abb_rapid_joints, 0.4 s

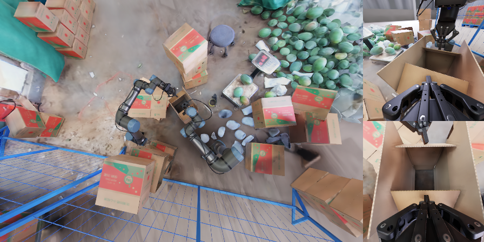R joints -36 -80 -102 -69 89 5, 410 -152 362, 23 26 -94, 75 -67 0, 0. L joints -102 -114 -73 -93 34 102, 540 -7 360, -29 -80 -53, -94 34 0, 0. Camera 137 -322 1641, 12 16 -98, 23 -97 -13
T_ROB_R: MoveAbsJ [-36.4,-80.1,-102.0,-69.0,89.0,5.0], vmax, fine, tool0;
T_ROB_R: g_MoveTo 0.0;
T_ROB_L: MoveAbsJ [-102.3,-113.5,-73.4,-93.2,34.1,102.1], vmax, fine, tool0;
T_ROB_L: g_MoveTo 0.0;

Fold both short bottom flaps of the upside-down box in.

T_ROB_R: MoveAbsJ [-36.7,-82.8,-106.2,-62.3,89.1,4.7], vmax, fine, tool0;
T_ROB_L: MoveAbsJ [-103.3,-113.8,-79.5,-85.2,33.9,100.4], vmax, fine, tool0;
